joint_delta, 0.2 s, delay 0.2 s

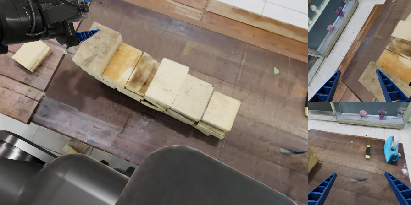R joints 18 -36 -45 -117 96 -69 49, 341 -418 247, 77 30 -57, 36 -93 0, 101. L joints 11 52 40 -128 -97 -71 -40, 377 353 330, 73 -34 -59, -65 -60 -46, 71. Camera 123 33 885, 22 12 -97, 46 -89 0

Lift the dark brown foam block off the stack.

L356712252483386508528472
